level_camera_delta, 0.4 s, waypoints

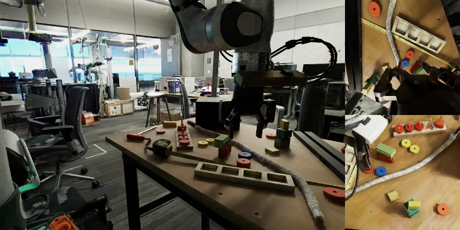R 194 172 528, 0 100 3, -100 0 -4, 68. Camera 248, 0 20 98, 100 2 0

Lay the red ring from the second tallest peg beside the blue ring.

R495488491496501500513
